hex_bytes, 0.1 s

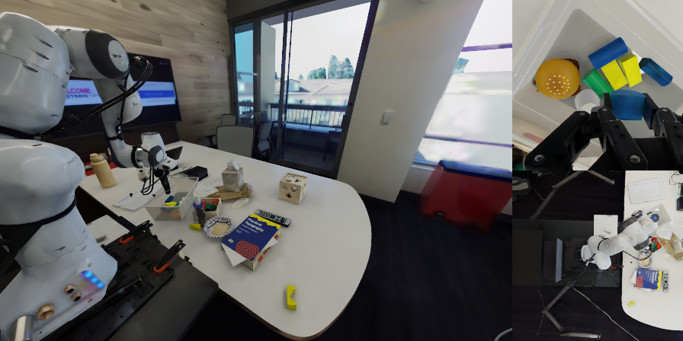R -518 513 810, -7 99 12, -58 -14 80, 36. Camera 655, 0 44 90, 100 1 0

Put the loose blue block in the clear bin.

79F9138A87E17F9826BE2
